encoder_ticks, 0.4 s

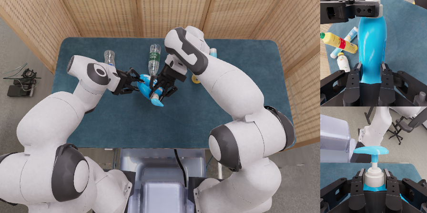R joints 11 19 9 -105 38 84 146, 395 71 268, -71 43 -56, 19 88 43, 33. L joints -40 -11 45 -144 -51 127 126, 461 157 232, 11 -72 -69, -72 42 -55, 30. Camera 57 32 1156, 31 2 -95, 9 -100 1
2177,2263,2149,852,2485,3005,3705,33,1596,1921,2558,413,1468,3487,3480,30

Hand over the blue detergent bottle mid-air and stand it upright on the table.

2178,2264,2149,856,2483,3002,3704,58,1596,1923,2558,415,1467,3487,3481,0
